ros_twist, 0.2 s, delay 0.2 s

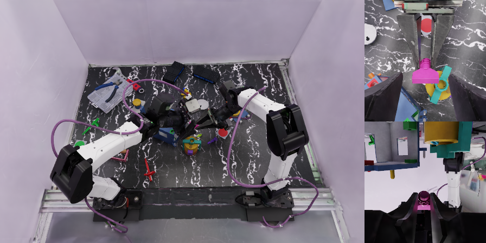R 265 -29 151, -28 74 -61, -94 -34 1, 16. L 255 1 185, 30 -81 -50, -94 -35 0, 61. Camera -178 29 962, 50 1 -87, -1 -100 -1

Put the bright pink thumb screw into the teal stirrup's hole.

right_twist: {linear: {x: 0.000, y: 0.000, z: 0.000}, angular: {x: 0.00, y: 0.00, z: 0.00}}
right_gripper: {position: 0.000}
left_twist: {linear: {x: 0.000, y: 0.000, z: 0.000}, angular: {x: 0.00, y: 0.00, z: 0.00}}
left_gripper: {position: 0.020}
